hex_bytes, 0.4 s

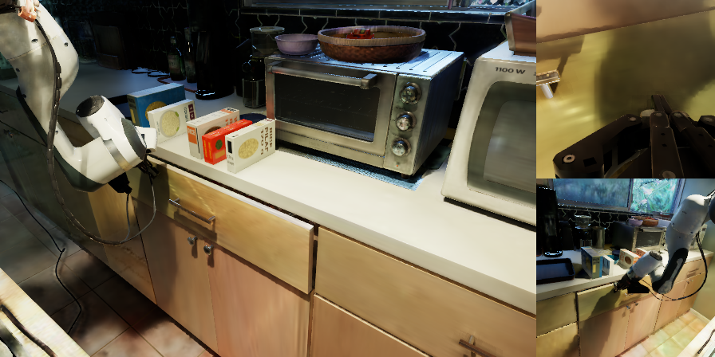R -368 514 955, 10 82 56, -73 -32 61, 1. Camera 673, -1 49 87, 100 3 0

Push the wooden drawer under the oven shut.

78E7FA8467FD7F77F7FD3
